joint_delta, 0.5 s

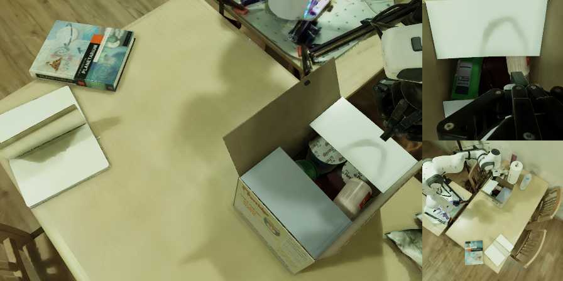R joints 36 13 17 -96 -5 109 59, 389 495 311, 1 0 -100, 4 100 0, 0. Camera 791 509 833, -30 -34 -89, -75 66 0

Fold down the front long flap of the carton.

R560664500709455516549501
